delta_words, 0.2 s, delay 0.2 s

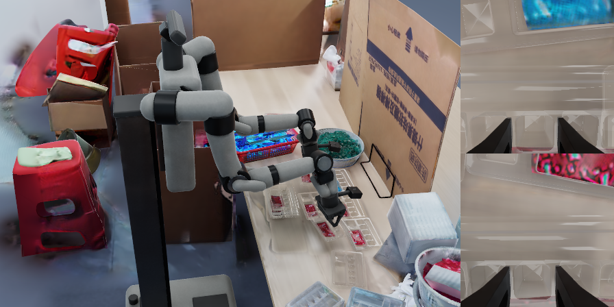R 349 1209 1360, 22 97 6, 31 -1 -95, 28. L 325 1210 1655, 23 97 3, 4 2 -100, 28. Base. Camera 1283, 0 56 83, 100 0 0

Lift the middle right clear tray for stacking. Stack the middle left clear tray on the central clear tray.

R left 1 up 11 away 2 tipaway 1 close 2 L down 5 near 61 tipnear 1 ccw 3 close 2
